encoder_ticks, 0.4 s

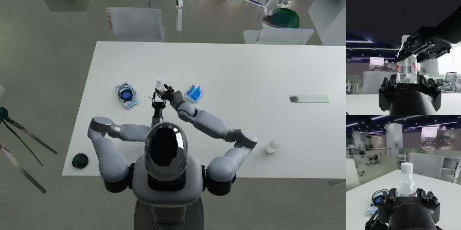R joints -10 57 -34 106 66 -23 29, 609 77 262, 77 56 -30, 59 -81 -2, 55. L joints -2 -60 83 -93 -39 -35 -87, 607 75 220, 96 -4 27, -3 -100 -2, 54. Camera -178 -23 1343, 47 1 -88, 2 -100 0
1931,2695,1660,3259,2803,1782,2382,55,2020,1365,2997,989,1607,1650,1059,54

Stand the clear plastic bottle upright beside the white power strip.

1947,2689,1640,3256,2807,1790,2387,45,2061,1373,2944,998,1633,1662,1085,80
